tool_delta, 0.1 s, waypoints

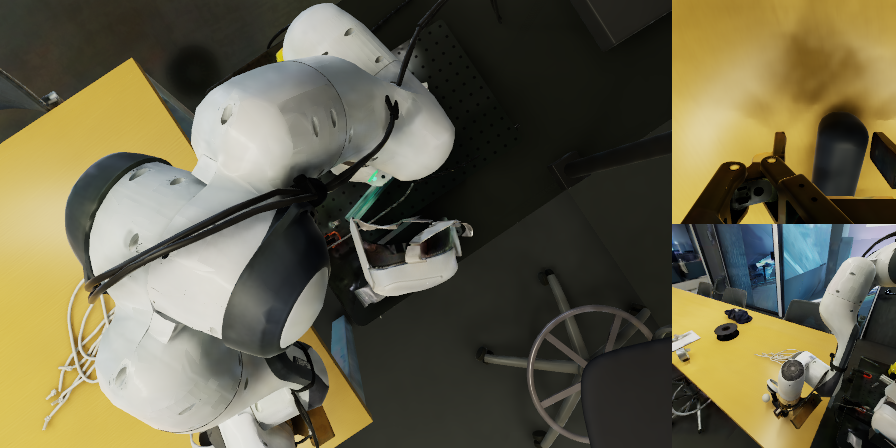R -138 969 -333, -14 99 -2, 36 3 -93, 66. Camera 997, 0 100 2, 100 0 0

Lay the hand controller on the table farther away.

R505506504496502500501
